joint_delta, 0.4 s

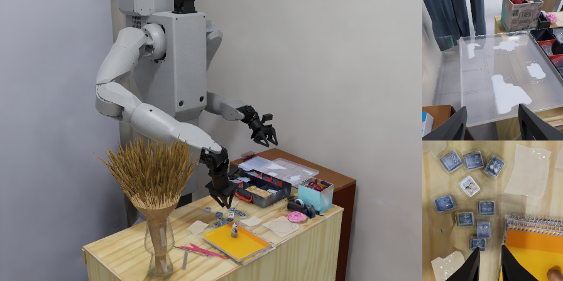R joints -65 -46 87 69 -9 -10 65, 658 -266 87, -3 27 -96, 99 12 1, 20. L joints -36 11 4 -126 9 26 6, 410 249 123, 89 -13 -44, -14 -99 1, 51. Torso joints -85. Base. Camera 1763 -1297 884, -71 62 -34, 66 75 0

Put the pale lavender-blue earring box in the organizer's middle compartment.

R510507507493507509492506 L500500500500500500500499 B500500500
